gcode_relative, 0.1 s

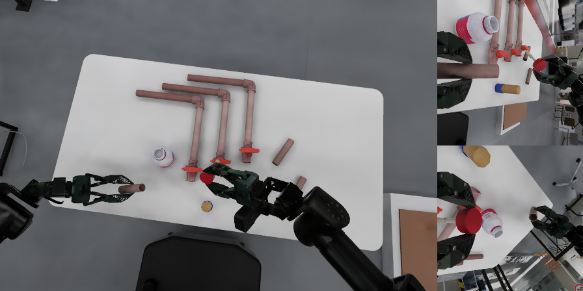R 426 3 166, 17 85 -49, 73 22 64, 42. L 359 239 113, 16 -89 -42, -98 -18 0, 25. Camera 358 -42 964, 20 3 -98, 14 -99 0

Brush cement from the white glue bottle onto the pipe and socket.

T1 G91 G1 X2.8 Y11.8 Z6.0 A1.9 B2.4 C-2.4 S0.0
T2 G91 G1 X0.0 Y0.0 Z0.0 A0.0 B0.0 C0.0 S0.0
